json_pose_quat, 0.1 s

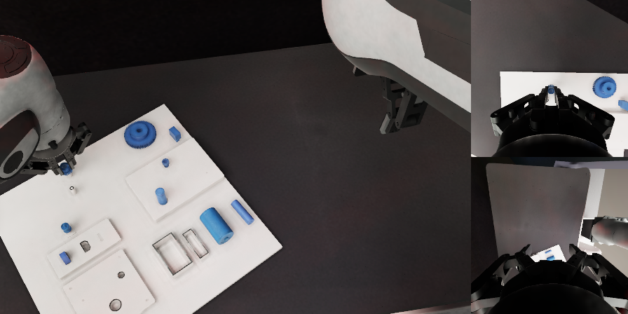R 339 -252 316, 2 -1 -100, -100 -3 -2, 85. L 491 209 61, 16 8 -98, 42 -91 0, 14. Camera 1 -6 797, 51 -10 -85, -20 -98 0
{"right": {"position": [0.339, -0.252, 0.316], "rotation": [0.004, -0.717, 0.697, -0.012], "gripper": 0.085}, "left": {"position": [0.491, 0.209, 0.061], "rotation": [0.020, -0.973, -0.215, -0.086], "gripper": 0.014}}

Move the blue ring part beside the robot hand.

{"left": {"position": [0.495, 0.209, 0.055], "rotation": [0.019, -0.973, -0.215, -0.086], "gripper": 0.000}}
